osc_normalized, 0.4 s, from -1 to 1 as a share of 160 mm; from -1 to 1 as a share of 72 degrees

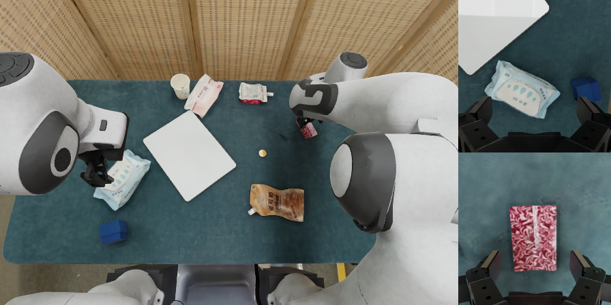R 582 -334 53, -1 -1 -100, 35 -94 0, 69. L 328 255 296, -1 1 -100, -100 -2 1, 85. Camera 137 -18 867, 36 -1 -93, 2 -100 2

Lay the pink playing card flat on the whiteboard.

[0.000, 0.001, 0.006, -0.001, -0.001, -0.002, -0.62, 0.000, 0.000, 0.000, 0.000, 0.000, 0.000, -1.00]
